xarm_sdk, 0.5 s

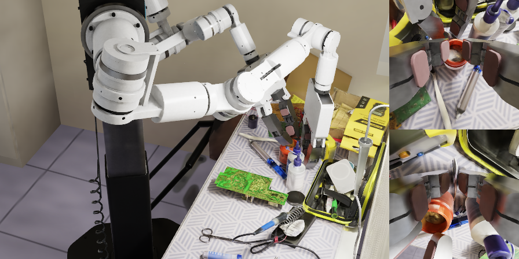R 584 -121 12, -4 2 -100, -9 -100 -2, 28. L 533 -82 81, 40 -41 -82, -72 -70 0, 35. Base. Camera 4 -1627 1310, 11 80 -60, 99 -14 0
right.set_servo_cartesian([583.7, -120.6, 11.7, -179.1, 2.5, -5.1])
right.set_gripper_position(236)
left.set_servo_cartesian([532.9, -82.2, 81.4, 179.8, -35.2, -45.5])
left.set_gripper_position(290)
base.move(0.0, 0.0, 0.0)

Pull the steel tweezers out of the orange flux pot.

right.set_servo_cartesian([580.4, -119.9, 7.7, -179.0, 2.9, -5.1])
left.set_servo_cartesian([532.9, -82.2, 81.4, 179.8, -35.1, -45.5])
left.set_gripper_position(285)
base.move(-0.1, -0.1, 0.0)
